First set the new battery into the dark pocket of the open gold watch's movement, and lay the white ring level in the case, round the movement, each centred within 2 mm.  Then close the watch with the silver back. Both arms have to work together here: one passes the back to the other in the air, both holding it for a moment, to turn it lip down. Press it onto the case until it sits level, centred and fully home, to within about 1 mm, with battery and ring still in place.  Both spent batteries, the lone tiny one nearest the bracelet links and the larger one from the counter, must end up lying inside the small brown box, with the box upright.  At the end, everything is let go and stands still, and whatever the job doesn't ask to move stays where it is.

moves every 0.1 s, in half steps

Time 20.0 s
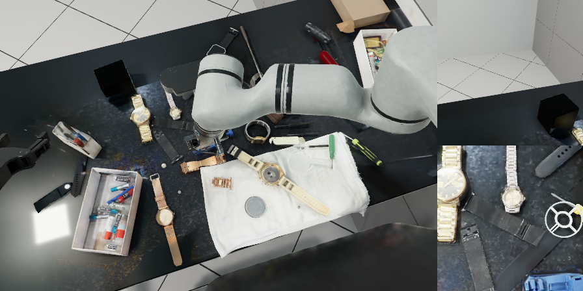C568 R497673316491599514595505532005e555579296 L419632305499558582600497503063e448620211

R552496483485534499500
R552496483485534499500
R554498484485534499500
R552498483487534500500
R553496486487536500500
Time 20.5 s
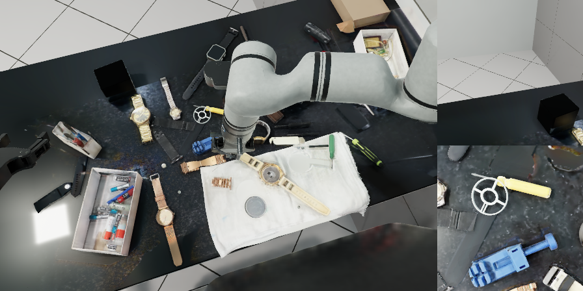C568 R511673311495600503600505500005e566580300 L419632305499558582600497503063e448620211

R552496483485536499500
R554496484485536499500
R552496483485534499500
R549498487487532500500
R530498493494520500500
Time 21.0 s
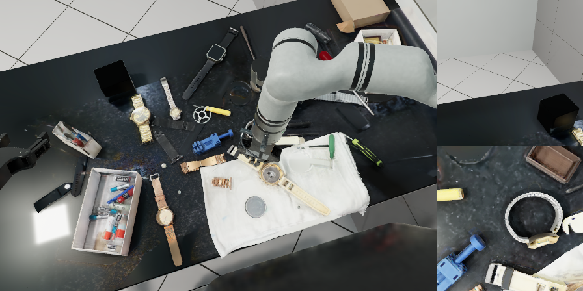C568 R525673307496600493595501469005e578582302 L419632305499558582600497503063e448620211

R523500495496514501500
R520500492495516503500
R521500494494516500500
R514498496496510501500
R509502499
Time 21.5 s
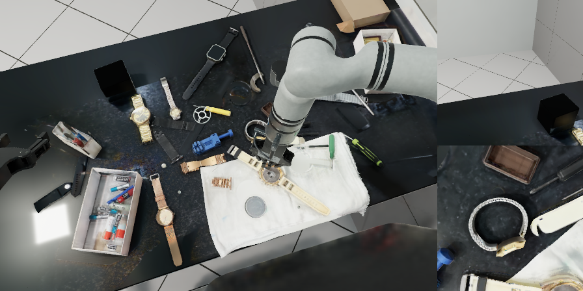C568 R530674305496599488591499459005e584583302 L419632305499558582600497503063e448620211

R507504498
R506506500
R508508501
R509508499
R504504499
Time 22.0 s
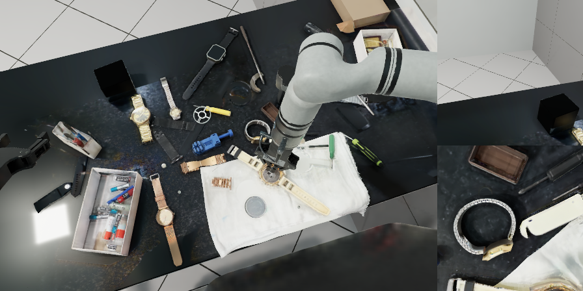C568 R533676303496599488591499459005e587584301 L419632305499558582600497503063e448620211

hold
R496498505
R496498505
R496498505
R497498503
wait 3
R498500499513506494500
